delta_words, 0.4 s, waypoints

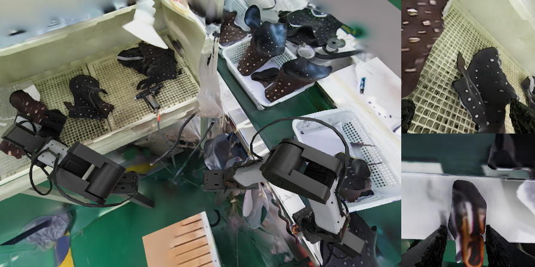R 373 836 24, 15 99 8, 45 0 -89, 41. L -553 693 369, -37 47 80, 55 -59 59, 93. Camera 880, 0 91 42, 100 0 0

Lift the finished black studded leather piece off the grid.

R right 1 tipaway 0 close 41 L right 52 down 10 away 35 tipnear 17 cw 3 tipleft 14 open 1
